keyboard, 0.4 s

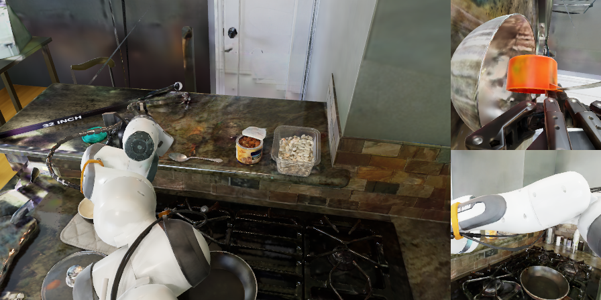R -262 616 966, -17 36 92, -10 -93 34, 5. Camera 882, 0 61 79, 100 0 0

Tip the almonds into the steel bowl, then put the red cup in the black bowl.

> d7 f4 k4 e5 j17 x5
